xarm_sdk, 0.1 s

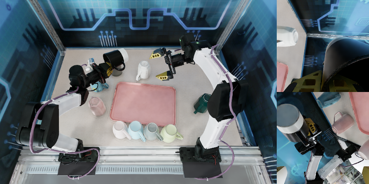R 360 -74 265, -6 93 -38, -50 -35 -79, 93. L 393 142 230, 66 -74 -6, 7 -2 100, 6. Camera -115 0 850, 50 1 -87, 0 -100 -1
right.set_servo_cartesian([360.4, -74.3, 265.2, -115.5, 29.2, -9.3])
right.set_gripper_position(850)
left.set_servo_cartesian([393.2, 142.5, 230.2, 93.6, 2.2, 41.9])
left.set_gripper_position(53)

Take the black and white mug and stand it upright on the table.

right.set_servo_cartesian([362.8, -81.9, 218.8, -118.4, 9.8, -8.1])
left.set_servo_cartesian([394.2, 182.7, 251.2, 100.1, 5.3, 48.3])
left.set_gripper_position(0)
